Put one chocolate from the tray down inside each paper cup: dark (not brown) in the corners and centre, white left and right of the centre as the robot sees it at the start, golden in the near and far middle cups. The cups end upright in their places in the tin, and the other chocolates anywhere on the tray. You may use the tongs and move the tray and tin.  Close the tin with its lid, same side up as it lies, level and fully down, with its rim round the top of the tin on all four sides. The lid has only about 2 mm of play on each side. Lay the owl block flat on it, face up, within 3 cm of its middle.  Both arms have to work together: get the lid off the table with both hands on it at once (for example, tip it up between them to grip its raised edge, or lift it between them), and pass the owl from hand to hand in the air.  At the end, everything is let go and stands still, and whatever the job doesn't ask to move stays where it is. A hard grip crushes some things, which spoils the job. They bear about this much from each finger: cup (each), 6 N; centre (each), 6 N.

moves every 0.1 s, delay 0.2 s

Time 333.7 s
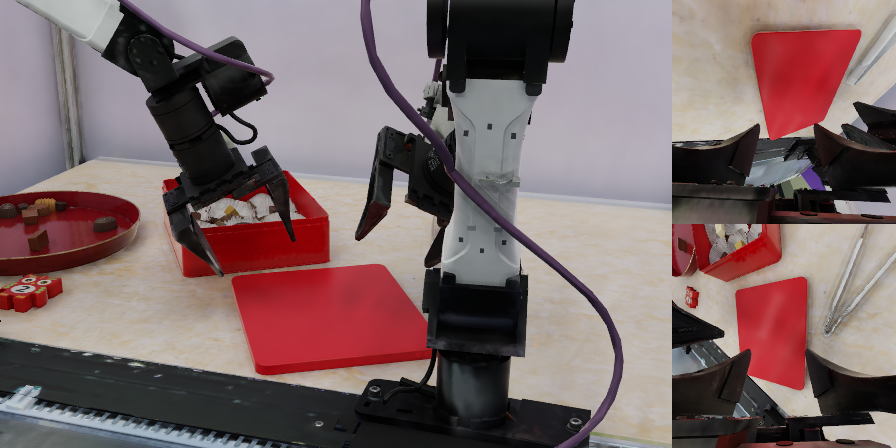C519 R511590487453568556587545519086 L472593484538590521588458522086

R501505500 L503501505503499499500
R501504500 L502501505503499500500
R501505499 L502500505503499500500
R501505499 L502500505503499500500
R501504499 L502500504
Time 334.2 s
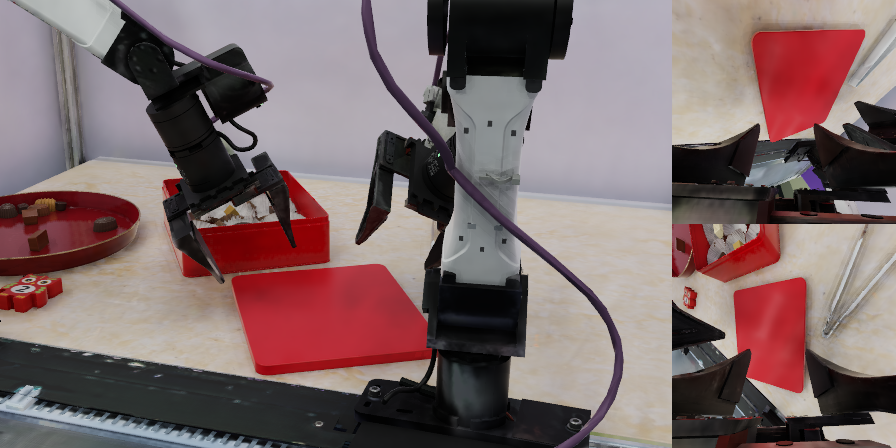C519 R511591487453568557587545519086 L473595484538590522588458522086

R501503499 L502499503
L502499502
L501499501
hold
hold
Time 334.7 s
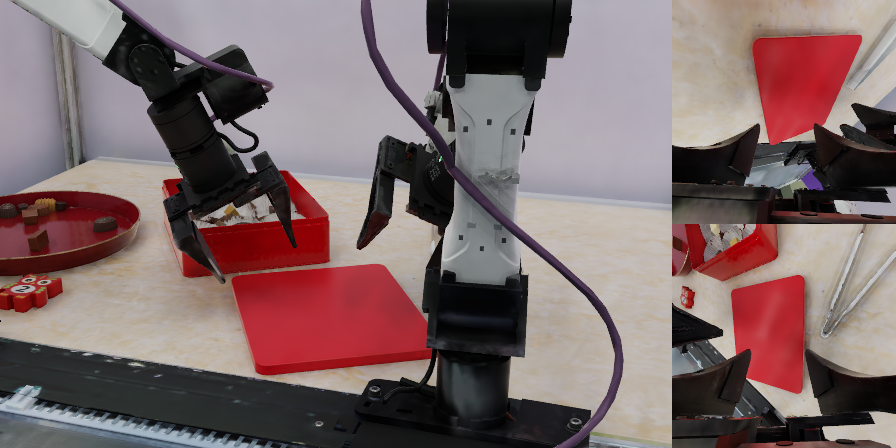C519 R511592487453568556587545519086 L473595485537590524588458522086

hold
R501505500 L501505496
R503511499500501500500 L502511492500501500500
R503517499 L502517492
R501519499 L499523495
R501517502 L498523499
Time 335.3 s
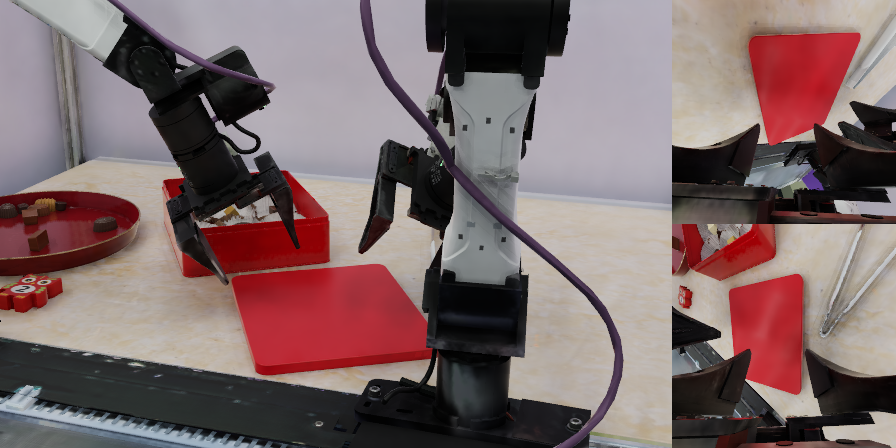C519 R512596486453569556587545517086 L474597484538589524588457520086

R500514504 L499520501
R501509505 L500513502
R501506505 L501510502
R501505505 L500509502
R500504503 L499508501
